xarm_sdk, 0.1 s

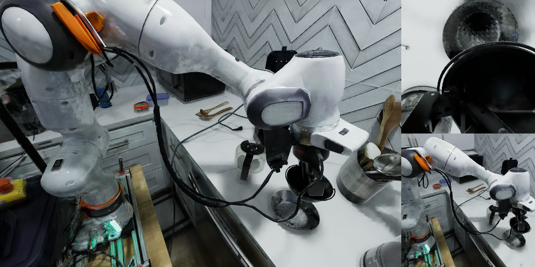R 542 -358 132, 18 -17 -97, 67 74 -1, 70. Camera 151 -486 519, 36 73 -57, 89 -46 -2
arm.set_servo_cartesian([541.5, -358.0, 132.4, -179.7, 14.7, 138.0])
arm.set_gripper_position(677)

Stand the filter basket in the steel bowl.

arm.set_servo_cartesian([533.3, -358.9, 127.6, -179.8, 15.1, 137.5])
arm.set_gripper_position(850)
